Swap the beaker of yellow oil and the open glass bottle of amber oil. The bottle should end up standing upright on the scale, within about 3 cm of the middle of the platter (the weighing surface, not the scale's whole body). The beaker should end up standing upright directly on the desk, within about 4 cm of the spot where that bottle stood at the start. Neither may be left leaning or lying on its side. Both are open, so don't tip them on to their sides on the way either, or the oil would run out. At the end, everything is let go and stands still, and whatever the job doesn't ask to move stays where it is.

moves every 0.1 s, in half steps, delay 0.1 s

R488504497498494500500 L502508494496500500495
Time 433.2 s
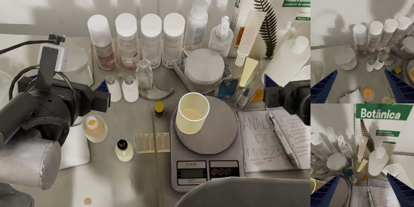C568 R566660333488558581599503513104e575656228 L461665334516561578598500479104e443657228

R474510493496488498500 L501518486492500502495
R455518488492480496500e546492506 L503530478488500503487e462492494
R439522483490472496500e561486511 L505540470484502503490e450490492
R437524481488470495500 L504548464482502505485
R435524483488470495500 L504548464482502505490
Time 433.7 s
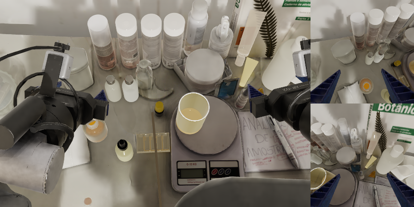C568 R556664330476563574596502528104e582655229 L461671329515568572598501479088e438656227

R433524483490470494500e535484526 L504546466482502503484e468490497
R435526483490470492500e541482528 L504546466482500503489e462488502
R437526481490470490500 L503538472484500505489
R437524481492470492500 L503530478488502505494
R462516490496482496500 L500514490494502502500
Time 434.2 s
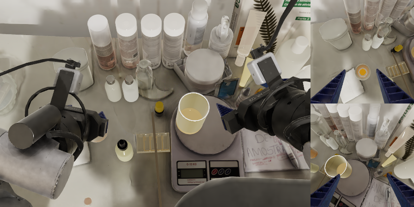C568 R540670325462571560585501553104e587652236 L463682321514578561598500478066e433655227

R468514491496486496495e515488523 L500508494e480492503
R464514490494484494495e515486529 L500506496e478492503
R464514490494482494500 L502506496498500500500
R480508495498490496500 L502506496
R488506497498494498500 L500506496
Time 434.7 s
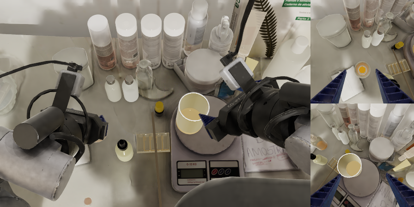C568 R531674323457575551577500564099e589650242 L462683320513579559597500478065e430654227

R486506495498492498500 L502506496496500500500
R486506495498494498500 L502508494496500500495e488496505
R488504495498496498500e511492512 L502506496498500500495e488494505
R488504497498496498500e513490511 L502508496
R492504498500494498500 L502508494496500500500
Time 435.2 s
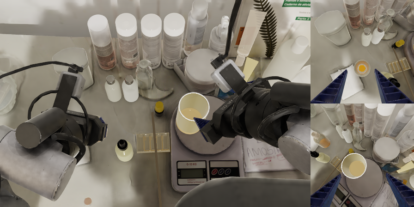C568 R528675322456576547574500568099e589649244 L463684319513580558597500478060e429653227

R490504498 L500508492
R492504498500496498500 L502506496
R490504496498496498500 L502508496498500500500
R490504496498496498500 L502508494496500502500
R488504497498494498500 L502508494496500502495
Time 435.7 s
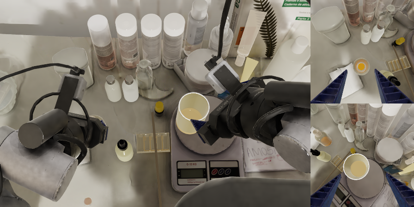C568 R526676321456577546571500570099e589648245 L463686318513582556597500477060e429653227

R488504497 L502506496498500500495e488494505
R492502498e508494506 L500504498e488494503
Re510494504
hold
hold
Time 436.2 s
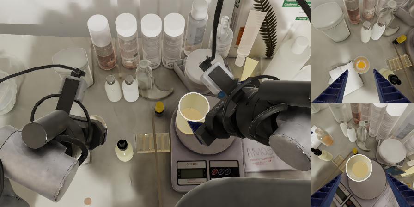C568 R525676321455578544570500572099e590647247 L463687317512583555597501478056e428652228

hold
R492510500 L502510504
R484518503 L504518506
R474536505 L502530510
R470550507500498502500 L503540512
R476552505 L502540510
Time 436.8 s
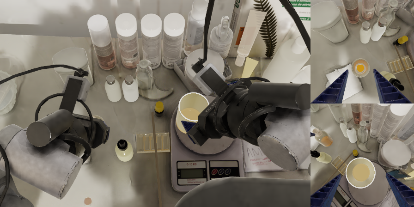C568 R521681322455577544570499572099e588648247 L464691319513582555597500477056e428653228

R484546507 L502534506
R488532507 L500524504
R494522502 L500516502
R498510500500500500460 L500510500498500500460
R498504498500500500460 L500504500498502500460
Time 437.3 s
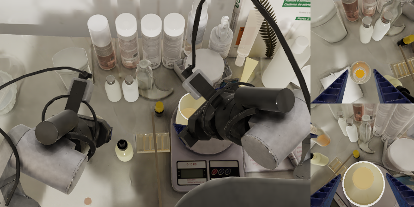C568 R518689324454577544569500572093e585649245 L464697321512583555597500478049e430653227

R498502500500500500460 L500500500500502500460
R498502500500500500460 L496500500500500500474
R500500498500500500460 L496500502500500500474
R500502498498500500460 L496500500500500502474
R500502498498500500460
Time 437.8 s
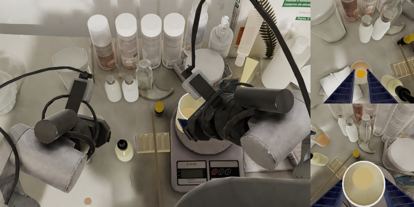C568 R517689324454577544569500572066e585649245 L464698321513583554597500477026e429653228

R500492498 L500486500
R500482498 L500474500
R500456502 L502442504
R498436506e509482532 L500422504
R500424508e510480536 L502406508
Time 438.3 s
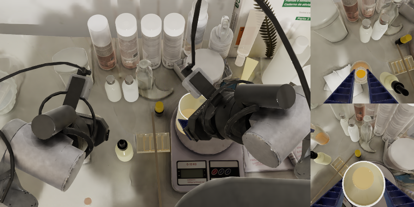C568 R517685323454578542569502572066e585649247 L464691320512584553597500477026e429653231

R500424506 L500402506
R500438508 L502422506
R500456508 L500446508e474478537
R502478504 L500476502e473482519
R500488504e508492508 L498490502
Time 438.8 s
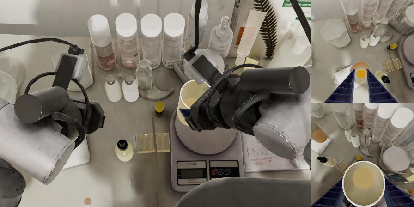C568 R517672323454578543569501572066e586645254 L464673320513583554597500477026e426649241

R502494502e510494506
R500494502
R498494502
R498494502
R498496502
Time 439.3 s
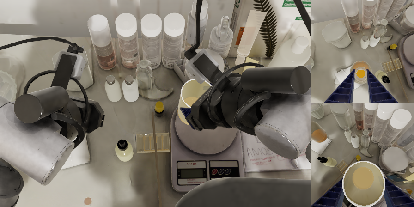C568 R518671323454578543569501572066e587644255 L464673321512583554597501477026e425649242

hold
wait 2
R492498500 L488496501
R482498501502498500490 L476494501
R462496498 L452490500
R446496496500496498490 L438488499e435466477
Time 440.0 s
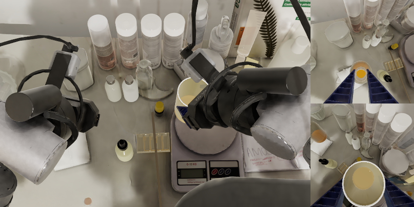C568 R515670324454577544569500572066e585644256 L461672320513583554597500476026e422647241

R436494495e472484535 L430486499e425456473
R434496497498496500490e474480537 L428486497
R434498497 L430488497
R432498497500496500490 L428488499502498500490
R432498495500494498490 L440490499e457464468
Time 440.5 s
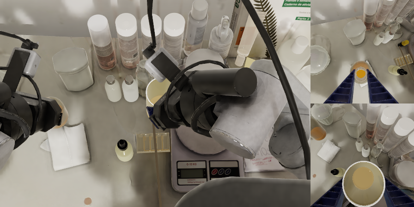C568 R499669323453577542567500574066e577641263 L445668320513583554597500476026e410640235

R432500497e468472535 L450492498e459462476
R432502497500496500490e472468537 L466496499
R434502499 L480500501
R434508497500496498490 L488500501
R432512495 L488500499e486484493
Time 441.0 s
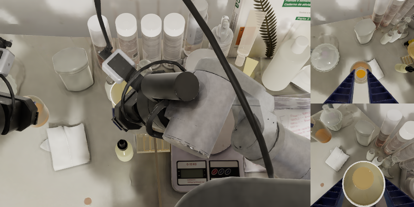C568 R481668322452577541564500577066e567636270 L436666320513583555597500476026e404634231

R440526497500496498490e471474521 L488500499e484482493
R444536496e479472523 L488502499
R462550502 L488500501
R466560497 L488498501
R476566497498498500490 L488500501
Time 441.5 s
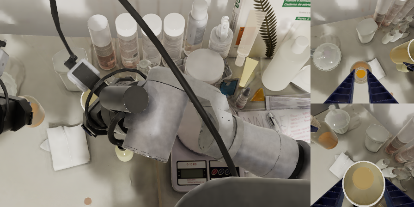C568 R467676322451577540562499578066e559632273 L434665319513583555597500476026e401632229

R486568497e496496504 L488500501
R496544500e505484514 L490500500
R500536502 L492500500
R498538502 L494500500
R500542498 L494500500e492490494
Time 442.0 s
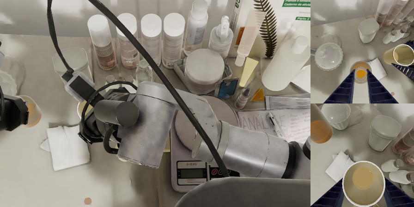C568 R463688322450577539561500579066e557632273 L432665319513583555597500477026e401631229

R500530498e500490508 L494502500e492490496
R500522498e503484514 L496504498
R504516504
R504514502
R502512502
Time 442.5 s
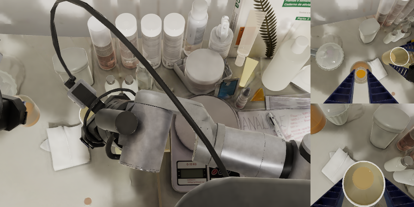C568 R463694321450577539561500579066e557631274 L432665319513583555597501477026e400630228

R500512500e500488510
R500512498e501484512
R502510502
R504512502
R502510502
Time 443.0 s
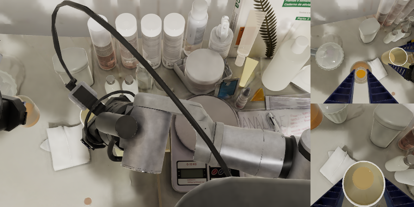C568 R463697321450578539561500579066e557629275 L432665319513583555597501477026e400630228

R500512500
R500512498e496490508
R500508498e498488508
R504502504
R502502502
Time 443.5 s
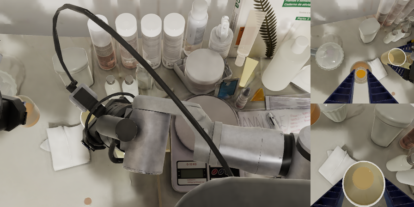C568 R463699321450578539561500579066e557628276 L432665319513583555597501477026e400630228

hold
hold
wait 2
R500500500500500500520
R500500500500500500520
R500500500500500500517
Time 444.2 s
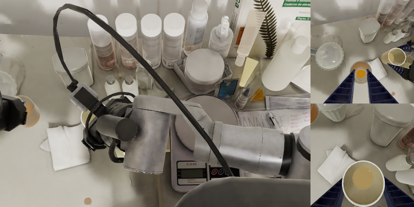C568 R463699321450578539562500579075e557628276 L432665319513583555597501477026e400630228

hold
hold
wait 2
R504486498
R508472494
R518450491 L504500502
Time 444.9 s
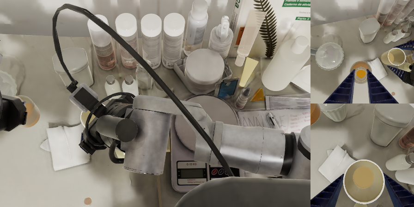C568 R464697321451578539561500579085e558628276 L432665319513583555597501477026e400630228

R523436487 L510500502
R520440489 L510498502
R532450491500502500500 L532498501500506500490
R550456492500506500500e551478512 L554500502500508500490
R554458494502506500500 L562500503500510500490
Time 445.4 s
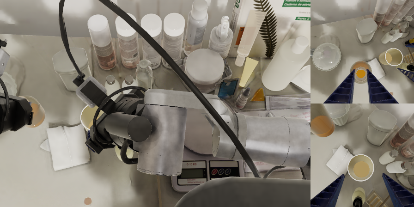C568 R471684318451578540563500578085e566624279 L436666319514583554597500475026e401631230

R560472493502504500500 L566498503500512500490
R568484495500508500500 L572498503502512500490
R568492499498510500500 L572498503502510500490
R566490497500508502500 L572500503500510500490e510498542
R572492499500508500500 L574498505500512500490e510494546
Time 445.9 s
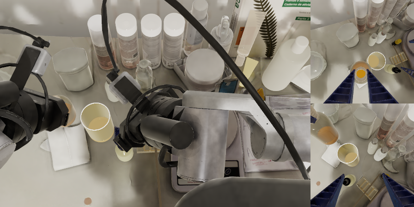C568 R487679318454577543568499574085e581621279 L453666320518583553594500467026e405633239

R568494497500508500500 L568498503502512500490
R566490497500508500500e555506474 L570498503502512500490
R572492497500510500500e557506467 L574500501500512500490
R568492499500510502500 L570498503500512500490e522496549
R568492499500508500500 L568500503500510500490e522490549
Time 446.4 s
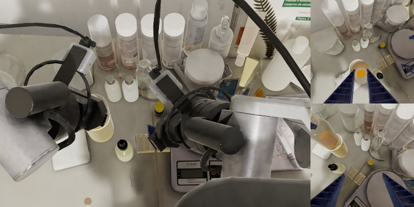C568 R505677318457577547573499568085e596621273 L471666320524583551591500458026e410634250

R570490499500508500500 L570500505500510502490
R566492497498510502500 L570500503500512500490
R568492497498510502500 L568498503502512500490
R570492497500508500500 L570500503502510502490
R568492499500508500500e546488458 L568500503500510500490e534488547
